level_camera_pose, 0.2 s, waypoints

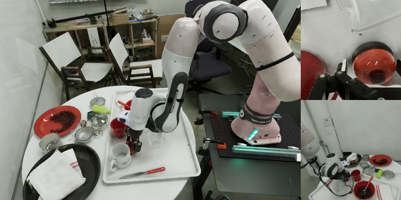R -102 756 484, -24 97 -11, 43 0 -90, 78. Camera 778, 0 67 75, 100 0 0
R475689371476597489543500410078

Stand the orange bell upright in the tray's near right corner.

R475689371477597489544500410073
